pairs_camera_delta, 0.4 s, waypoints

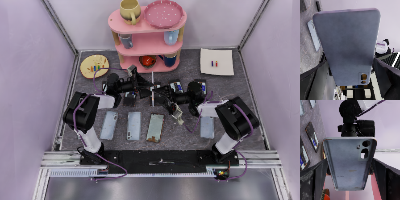R 27 -19 896, -99 15 -4, -4 -46 -89, 80. L 5 -57 918, 98 -18 4, -5 -44 -90, 81. Camera 989, -4 -46 -89

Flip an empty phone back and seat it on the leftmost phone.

R: rotation rx=+0.1 ry=+0.0 rz=+0.0 grip=+5 | L: position x=+0 y=+0 z=+0 rotation rx=+0.0 ry=+0.0 rz=+0.1 grip=-13
